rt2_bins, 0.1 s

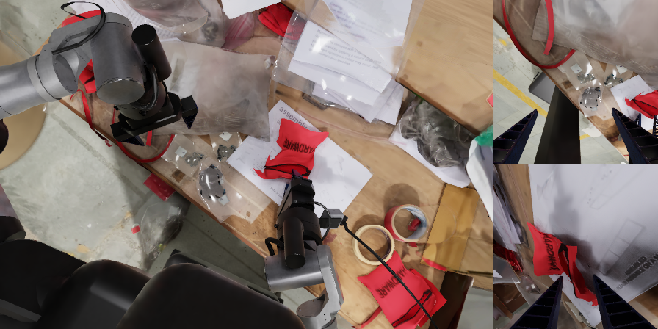R 343 -60 38, 63 18 -76, -76 -4 -65, 43. L 303 231 164, -10 -10 -99, 71 -70 0, 102. Camera 198 -7 984, 14 6 -99, 41 -91 0

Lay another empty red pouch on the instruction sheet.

0 122 121 135 124 131 138 147 128 128 128 128 128 128 1
